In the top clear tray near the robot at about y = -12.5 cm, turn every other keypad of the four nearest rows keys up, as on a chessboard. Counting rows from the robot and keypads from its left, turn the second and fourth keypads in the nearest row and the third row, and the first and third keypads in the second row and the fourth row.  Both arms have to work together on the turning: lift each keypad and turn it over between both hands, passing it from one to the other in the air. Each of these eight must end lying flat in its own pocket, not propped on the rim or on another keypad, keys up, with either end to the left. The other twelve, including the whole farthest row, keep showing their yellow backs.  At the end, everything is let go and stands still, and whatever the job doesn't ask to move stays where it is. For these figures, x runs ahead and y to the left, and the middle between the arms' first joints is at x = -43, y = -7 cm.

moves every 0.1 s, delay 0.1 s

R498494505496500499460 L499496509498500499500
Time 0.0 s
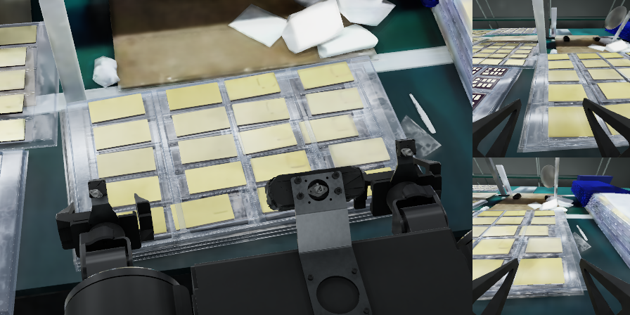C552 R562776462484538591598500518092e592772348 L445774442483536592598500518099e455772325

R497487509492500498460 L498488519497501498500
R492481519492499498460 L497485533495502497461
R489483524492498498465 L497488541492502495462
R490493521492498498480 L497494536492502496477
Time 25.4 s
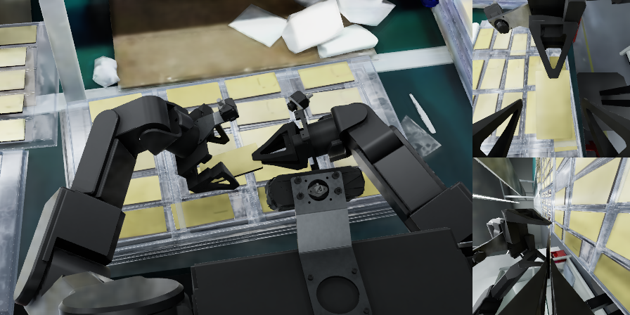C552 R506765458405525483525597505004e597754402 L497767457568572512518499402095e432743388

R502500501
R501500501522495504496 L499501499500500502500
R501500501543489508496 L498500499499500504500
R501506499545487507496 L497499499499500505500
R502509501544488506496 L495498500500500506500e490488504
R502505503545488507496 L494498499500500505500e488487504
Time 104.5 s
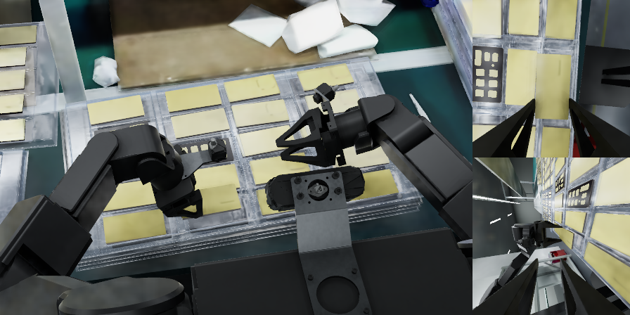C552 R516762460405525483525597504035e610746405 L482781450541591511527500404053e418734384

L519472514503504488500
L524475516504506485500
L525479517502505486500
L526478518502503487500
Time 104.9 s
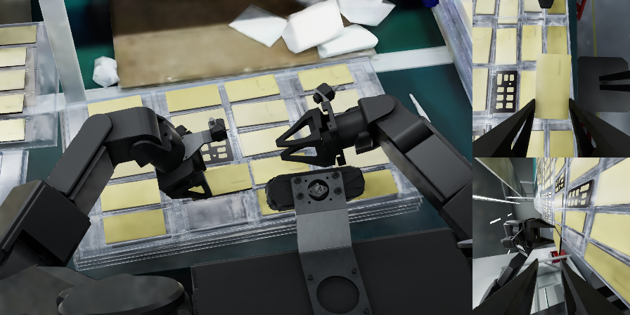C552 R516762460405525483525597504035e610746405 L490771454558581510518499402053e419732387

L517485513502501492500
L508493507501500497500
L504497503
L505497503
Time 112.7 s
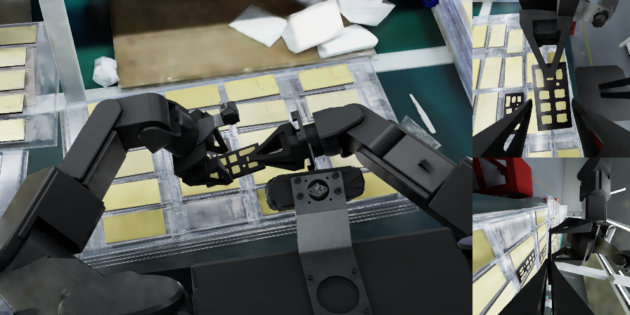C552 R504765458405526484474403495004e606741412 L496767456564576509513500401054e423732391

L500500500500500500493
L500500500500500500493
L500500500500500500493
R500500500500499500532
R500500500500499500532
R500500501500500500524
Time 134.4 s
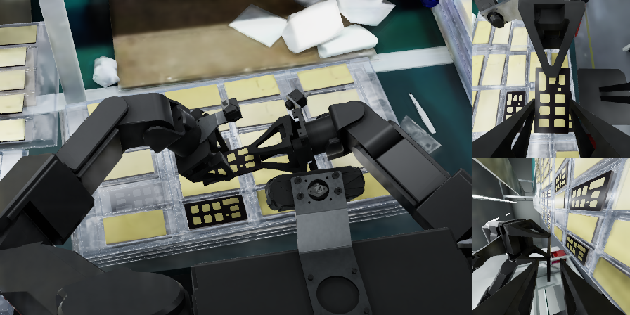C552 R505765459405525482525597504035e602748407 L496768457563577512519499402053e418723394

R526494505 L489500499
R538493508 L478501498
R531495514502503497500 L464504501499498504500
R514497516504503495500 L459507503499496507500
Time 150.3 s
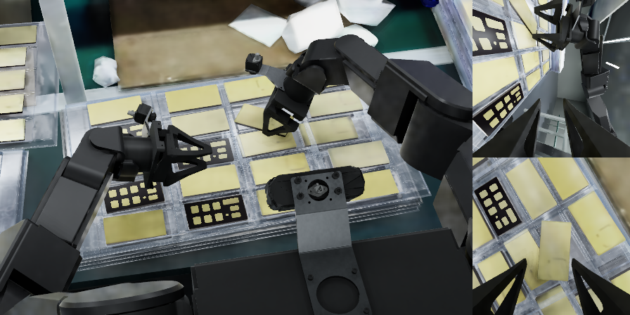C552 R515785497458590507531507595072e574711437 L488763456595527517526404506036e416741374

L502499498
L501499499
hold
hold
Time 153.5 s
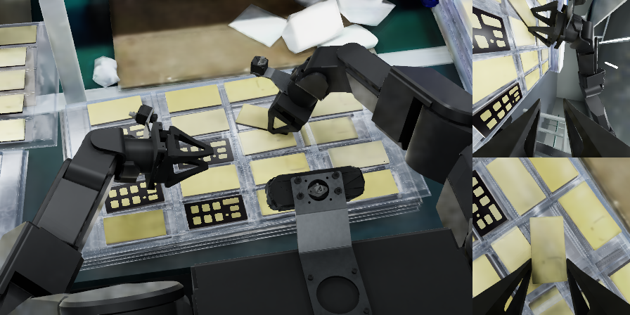C552 R517788499460591513537503593054e576712436 L488763456595526517526403505036e417741374

R500482506
R497475510
R496471498501499503490
R494469484502499504490
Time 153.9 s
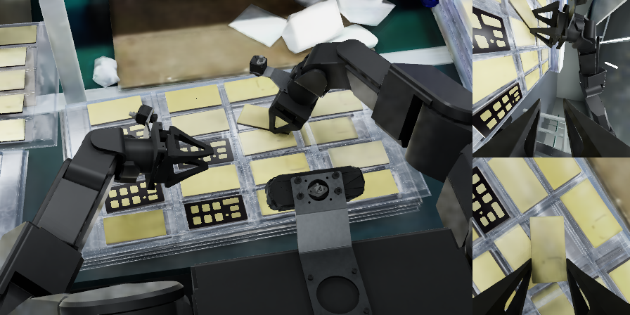C552 R518785499463592512539504592053e580712436 L488763456595526517526403505036e417741374

R489475469503490509490
R485488458502483511490
R488492473502489508490
R487488476502488508490
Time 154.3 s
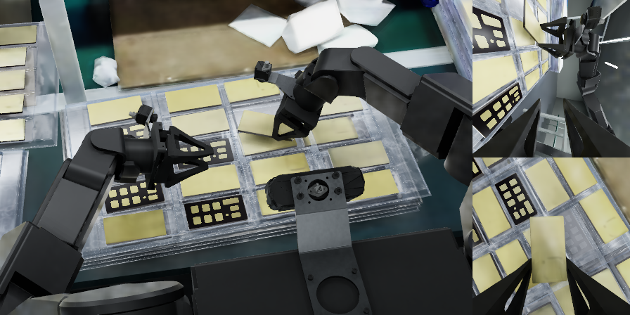C552 R515781485452588506523505597053e593715433 L488763456595526517526403505036e417741374

R490486472503486509490
R497490481502491506490e516507493
R498491476501490506490e516509492
R492486472502488510490
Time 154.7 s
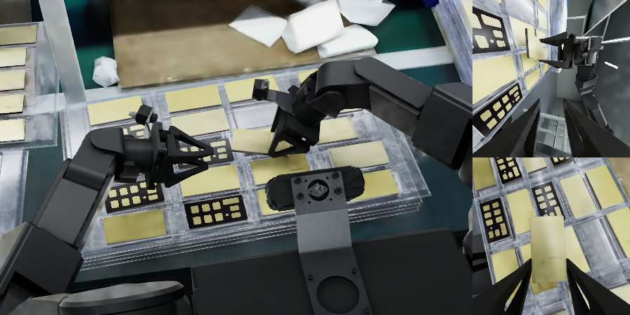C552 R514780474445583499506505600053e598718430 L488763456595526517526403505036e417741374

R494485479503490508490
R497485484502492506490
R495481485502491507490
R495481484503491507490
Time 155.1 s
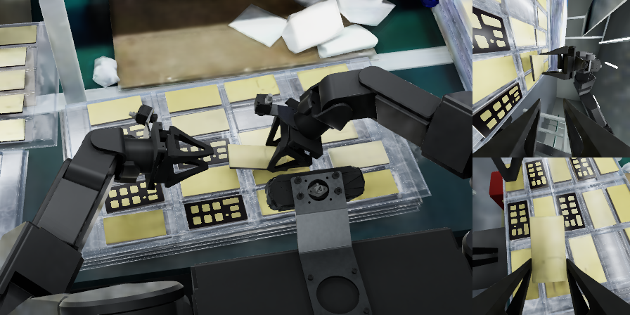C552 R512776466439579492492504600053e601719429 L488763456595526517526403505036e417741374

R497485489502494505490
R497481485502494505490
R495476481502493506490
R496479487501495505490
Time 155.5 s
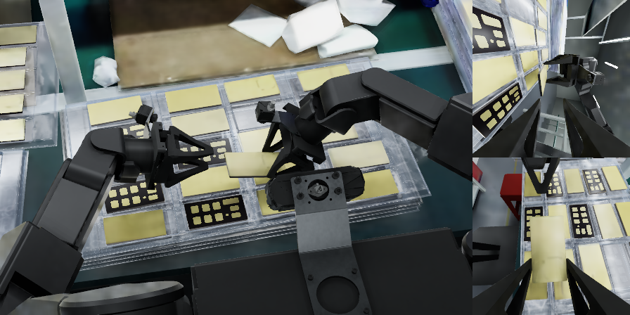C552 R512772459437576488483502599053e604719428 L488763456595526517526403505036e417741374

R497487497501498503490
R498491502
R498491503
R498491503
R498491503
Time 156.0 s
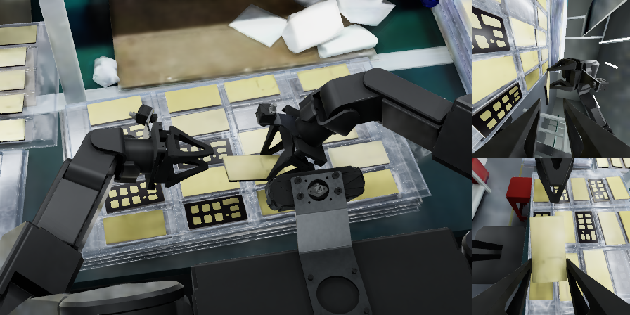C552 R511771458436576487483502598053e605718427 L488763456595526517526403505036e417741374

R499492502
R499495501
R500497501
R501499501
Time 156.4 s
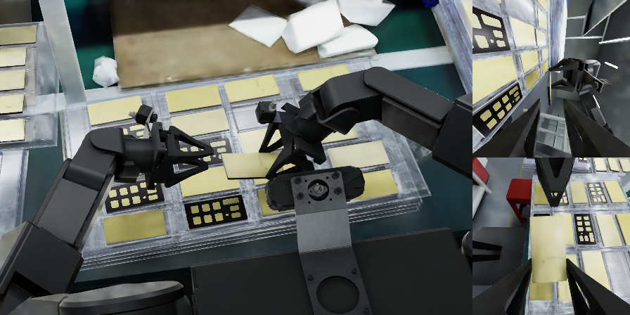C552 R511770458435575487482501598053e605718427 L488763456595526517526403505036e417741374

hold
hold
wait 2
L511504498501498500500
L520508497501496500500
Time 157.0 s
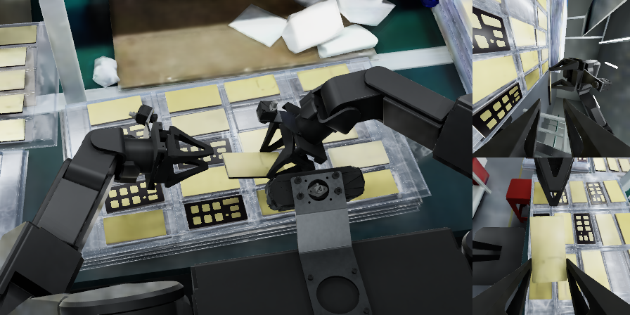C552 R511770459435575488482501598053e605718427 L490763456595526520526403505036e418743374

L522509494501498500500
L518506496e514514497
L513504500e513511499
L513500502
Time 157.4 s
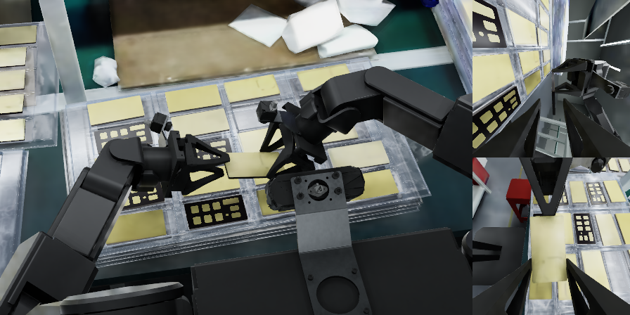C552 R511770459435575488482501598053e605718427 L497766455594526521525403505036e422747373

L509502501500499500500
L506503502
L505504500
L504503499500500501465
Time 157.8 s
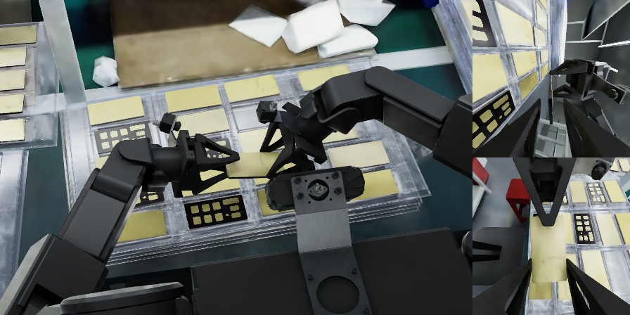C552 R511770459435575488482501598053e605718427 L500766456594525521525403505036e424748373

L500503500500500501465
L499502499500500501480
hold
hold
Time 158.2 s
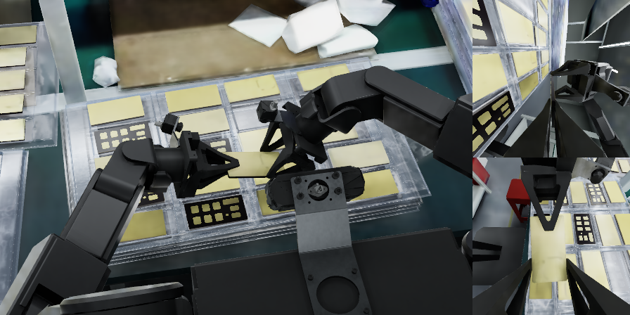C552 R511770458435575488482501598053e605718427 L500767456594526522525403506004e424748373

hold
R500501500500500500540
R500501500500500500540
R500501500500500500532
R500501500500500500512
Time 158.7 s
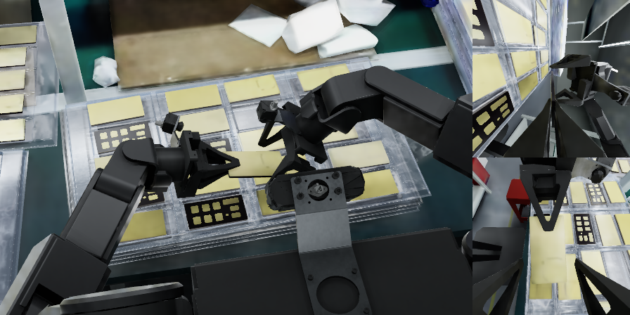C552 R511770458435575488482501598093e605718427 L500766456594526522525403506004e424748373

hold
hold
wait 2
R500500500500499498500 L500501500521506505497
R500499500501498497500 L500501500543511510497
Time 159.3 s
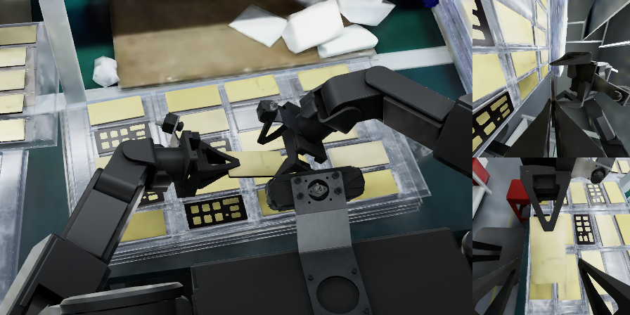C552 R511769459436576488482501598094e605718428 L501764456594525523530407478004e424748374

R499497501502498496500 L499506500544512510497
R500499500502498495500 L496510502543512511497e507501507
R498500498501497496500 L495509504543511511497e509500510
R496499497501497496500 L499499509544511508497
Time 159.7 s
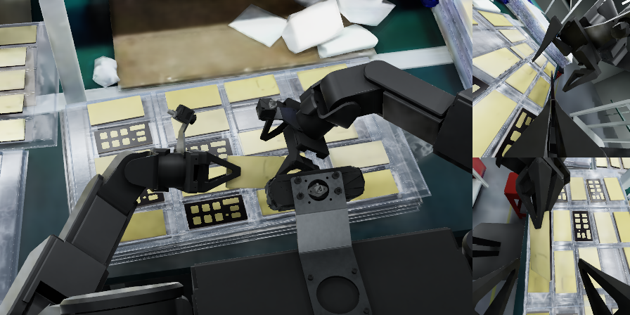C552 R513769460440579489480499598094e605716429 L501769453594528521532452418004e426749375

R495498497501497496500 L498495510546512509497
R496498497501497496500 L497492510546511507497
R497501497500498497500 L499489510545511505497
R496502497 L503483506548513505497
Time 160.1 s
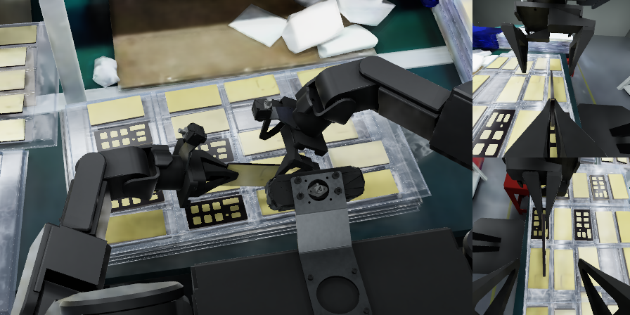C552 R512768460444582489479499598094e604715429 L499771456593529523521510403004e428748378

R496503497 L504483501553516509497e470476503
R496504497 L502488491551518514497
R497504498 L498498493549515514497
R498504498 L503499492547516512497
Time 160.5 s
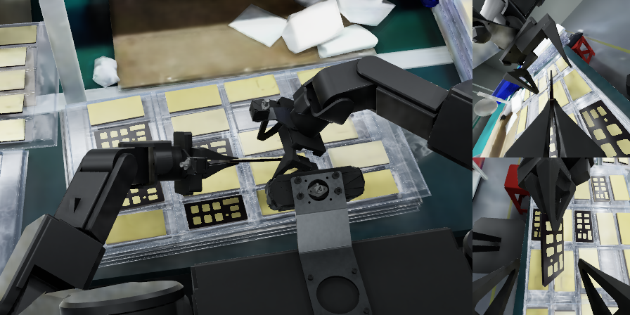C552 R511768459443582488478499598094e603715430 L500765457594525524491585447004e422743378

R499504498 L504501493545515512497
R499504498 L500502495545514512497
R499504498 L497505496524507506497
R499503499 L496509497
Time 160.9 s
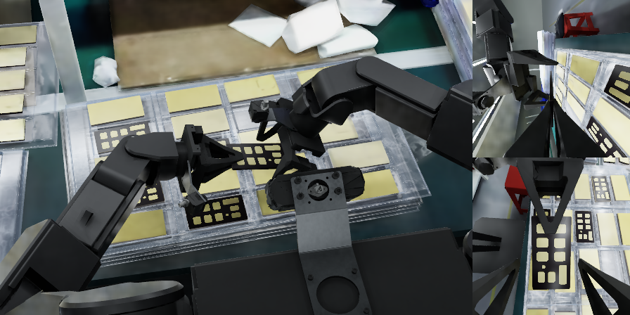C552 R511769459444582488478499597094e603715430 L502763456595524522476597499004e420742377

L495509499
L495505499
L495504500
L496504500
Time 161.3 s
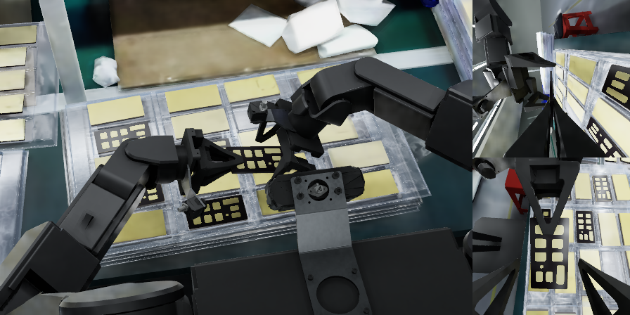C552 R511769459444582487478500597094e602715430 L501764456594524522476597497004e420742377

L498503500
hold
hold
hold
R498498500500500502471
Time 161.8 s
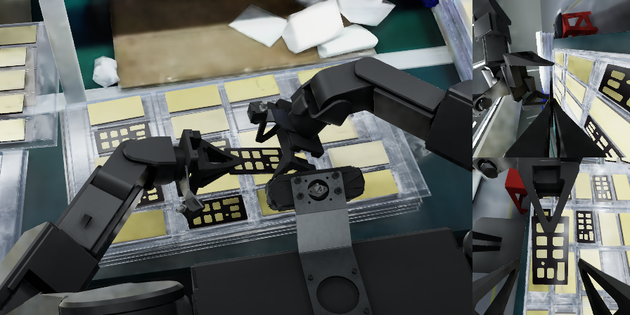C552 R511769459444582487477500597088e602715430 L501765456594525522476597497004e419742377

R496497500500501503471
R497497501500501502463
R498498500500500501481
R499498500500500501491
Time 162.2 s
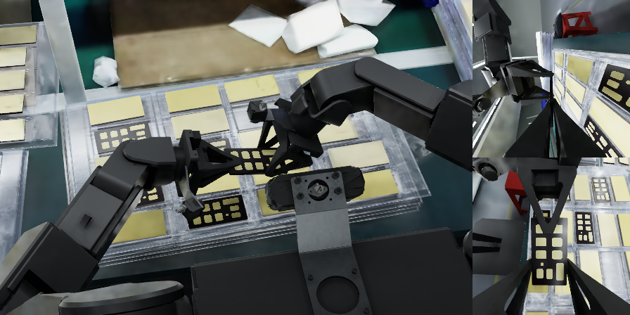C552 R510769459443581488478499598053e602715430 L501765456594525522476597497004e419742377

R498498500500500501493
R499498500500500501493
R499498500500500501493
R499498500 L500500500500500500533
R499498500 L500500500500500500533
L500500500500500500525
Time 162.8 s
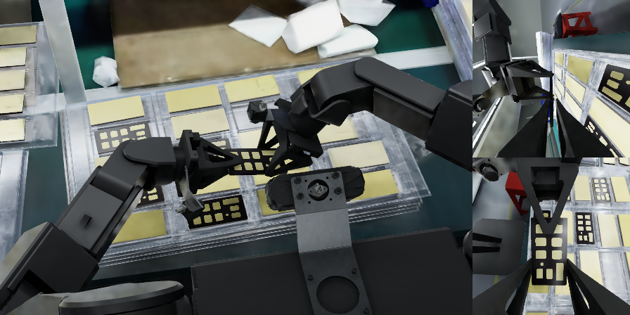C552 R510769459443581487478499598053e602715430 L501765456594525522476597497033e419742377

L500500500500500500506
hold
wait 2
L494498498
L487496497
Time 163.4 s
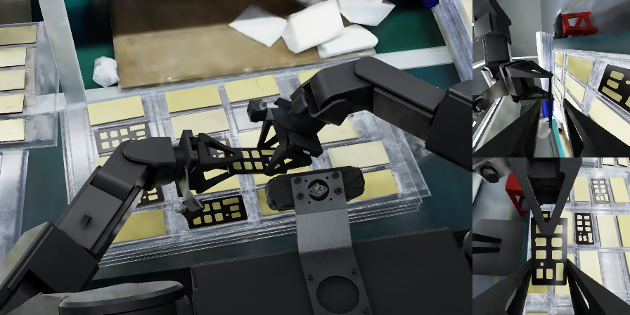C552 R510768459442581488478499598053e602715430 L499765455594525522476597496036e418741376

R508501506 L479493499500502501500
R515501511 L477490502500504501500
R518504529505503497490 L481488506
R515504541508504496490 L483488509501501500500
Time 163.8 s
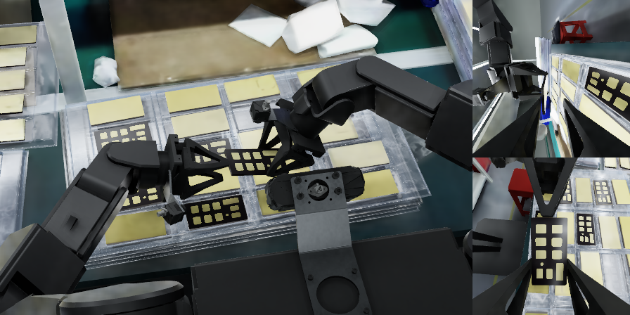C552 R514771463444582489476497597052e601714431 L492765453595527516474596494036e415739375

R511499539507504497490 L487489507
R504497540508503497490 L492492507
R501499539509502497490 L496492506
R501500539508503496490 L498492505
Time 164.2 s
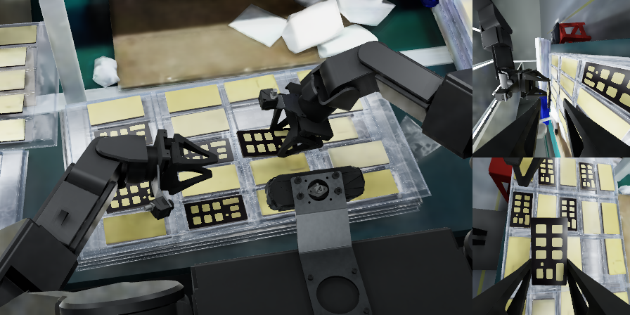C552 R515772477447585500478486597052e597711433 L490765454595527515474596493036e414738375

R504500540509503496490 L498492505
R505502542509503495490 L498492505
R505503538508503495490 L498492505
R505506538508503495490 L499493504
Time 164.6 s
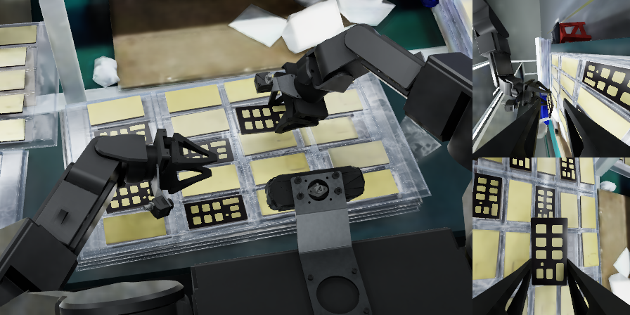C552 R515773492450586512480475595052e588707436 L490764455595526516474596494036e414738376

R506507539509503494490 L500496502
R507507537508503493490
R506511529505502495490
R508515522503502497490
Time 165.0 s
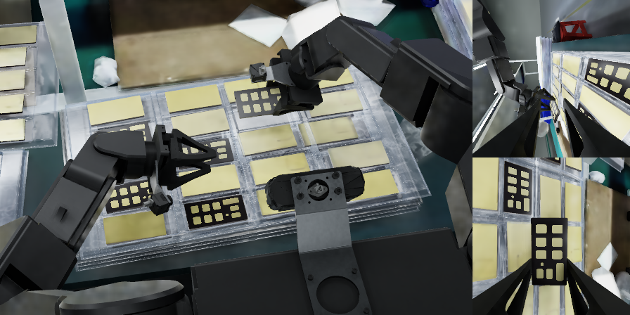C552 R514777503452585520480467592052e577704438 L489763455595526516474596495036e414737376

R511516517501503496490
R512514511501503496490
R510509507502502496490
R508508502
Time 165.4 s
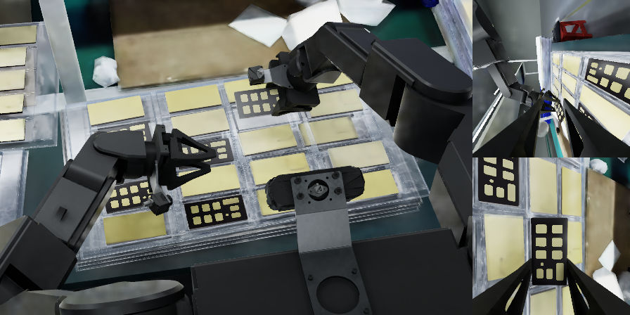C552 R515782506454586522481466592052e569703439 L489763455595526516474596495036e414737376

R507508501
R507510499
R507511498
R506510498
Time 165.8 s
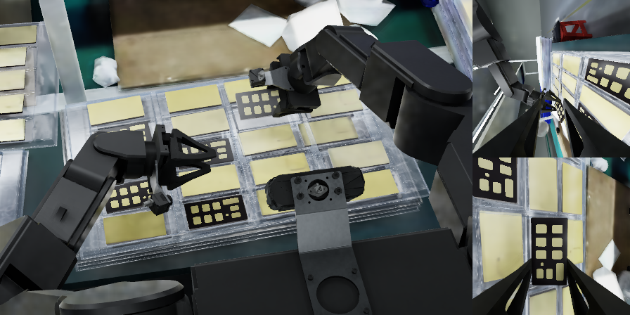C552 R516784506454586522481466592052e569704439 L489763455595526516474596495036e414737376

R506508499
R505508499
R505505500
R505504500
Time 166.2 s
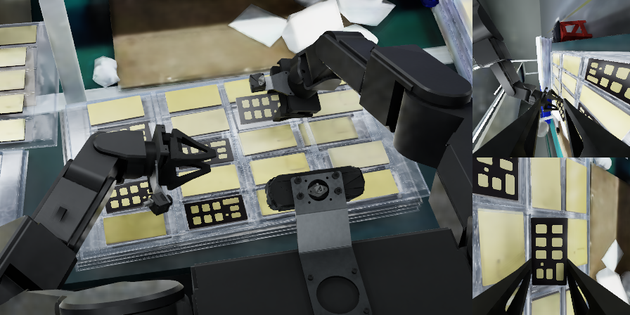C552 R516785505454586522481466592052e569705438 L489763455595526516474596495036e414737376

R505503500
R505503500
R504503500
R505503501
R504502501
R503501501
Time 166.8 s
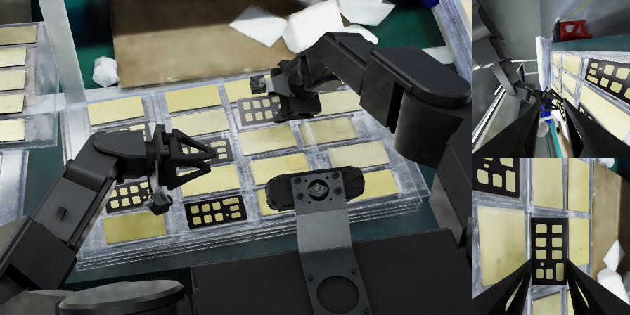C552 R517786505455587522480466592052e569705438 L489763455595526516474596495036e414737376

R502500501
hold
hold
R501500501500501500514
R501500501500501500507
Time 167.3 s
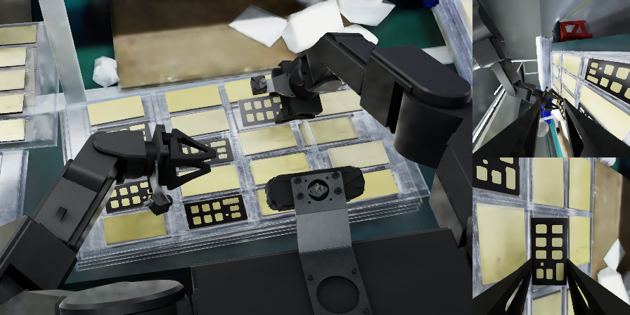C552 R517786505456587523481466592057e569705438 L489763455595526516474596495036e414737376

hold
hold
hold
hold
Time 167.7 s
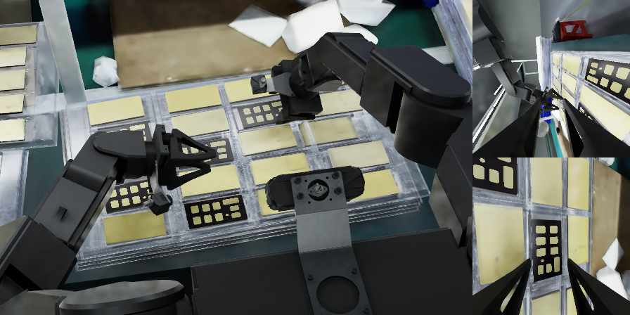C552 R517786505454586522481466592059e569705438 L489763455595526516474596495036e414737376

hold
R492496496498498506500
R484492493497496511500
R489487498499497507500
R495484503
R496479497499499502500
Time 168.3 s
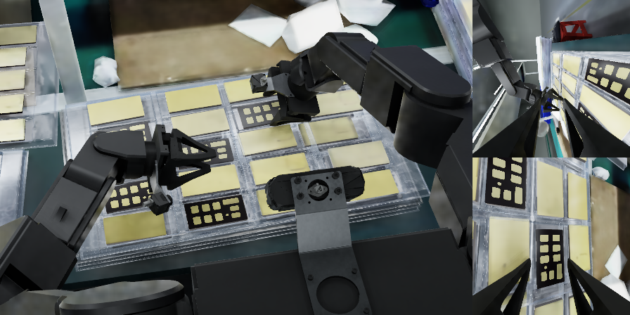C552 R514785502449584517480470593059e572705438 L489763455595526516474596495036e414737376

R495473490497499502500
R496476479494498503510
R496482471492498503510
R494487468492498504506
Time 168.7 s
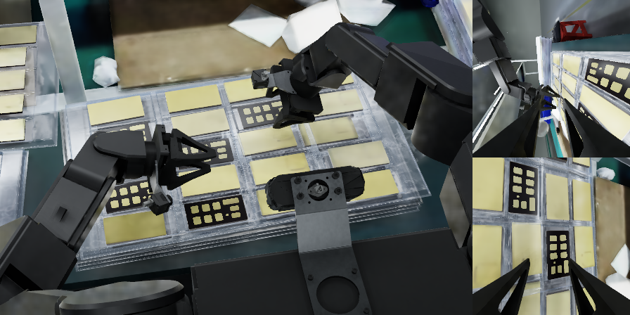C552 R515778496450586509481479596067e579706438 L489763455595526516474596495036e414737376

R494495463491497504500
R497497461490497502500
R498495465491498502500
R497494480496498503500e513513493
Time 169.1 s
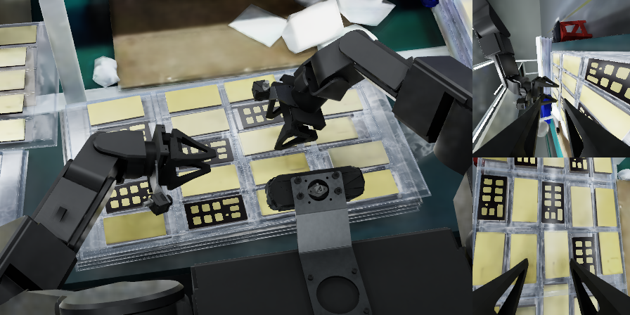C552 R515779480449586495480494598067e588711435 L489763455595526516474596495036e414737376

R498500484496499502500e509513494
R497502484495500502500
R497504482496499502500
R499501489
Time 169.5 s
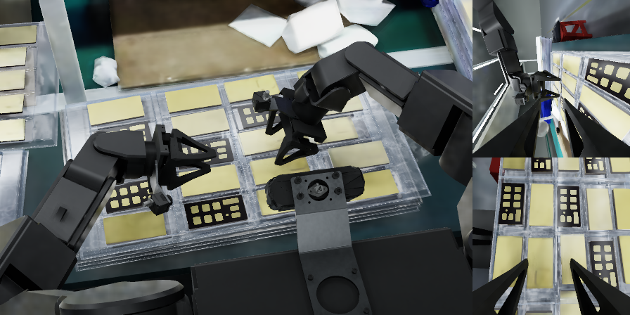C552 R515781473449585488479501598067e591715433 L489763455595526516474596495036e414737376

R500502495
R499503498
R499505497
R499503497
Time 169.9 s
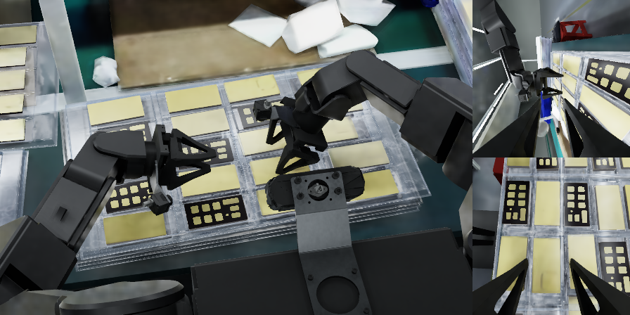C552 R515783472449585488479501598067e591717432 L489763455595526516474596495036e414737376

R498502498500500501494
R498502499501500501494
R498504499
R498504497
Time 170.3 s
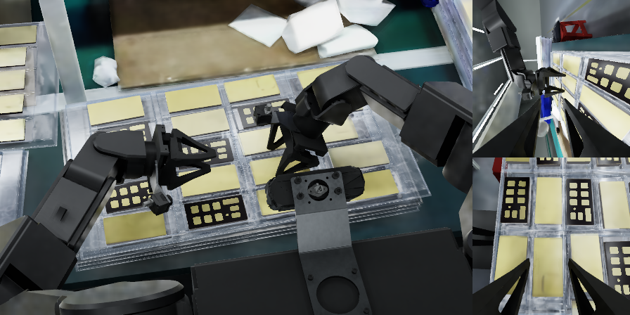C552 R516786471449585488479501598062e592718432 L489763455595526516474596495036e414737376

R498502498
R498500499
R497499499
R498498499
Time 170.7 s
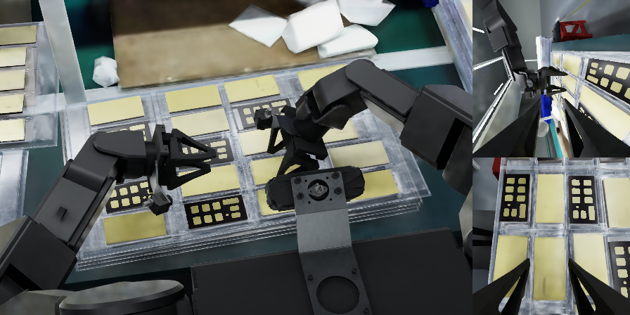C552 R516787471448585488479501598062e592719432 L489763455595526516474596495036e414737376

R497498499
R497498499
R497498499
R498498499
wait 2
